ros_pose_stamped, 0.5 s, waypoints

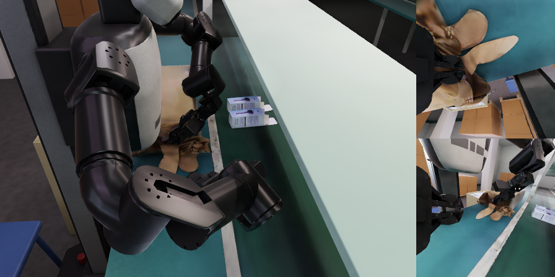R 175 -121 170, -42 78 -47, 39 -31 -87, 3. L 104 213 77, -63 20 -75, -67 33 66, 1. Camera 181 -809 818, 6 81 -58, 100 -7 0
right_pose: {position: {x: 0.1751, y: -0.1214, z: 0.1695}, orientation: {x: -0.806, y: -0.292, z: 0.077, w: 0.509}}
right_gripper: {position: 0.0033}
left_pose: {position: {x: 0.1042, y: 0.2133, z: 0.0766}, orientation: {x: 0.509, y: -0.784, z: -0.276, w: 0.224}}
left_gripper: {position: 0.0005}

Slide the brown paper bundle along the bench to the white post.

right_pose: {position: {x: 0.1756, y: -0.1215, z: 0.1694}, orientation: {x: -0.807, y: -0.291, z: 0.077, w: 0.509}}
right_gripper: {position: 0.0039}
left_pose: {position: {x: 0.1014, y: 0.2325, z: 0.0758}, orientation: {x: 0.520, y: -0.772, z: -0.291, w: 0.222}}
left_gripper: {position: 0.0033}
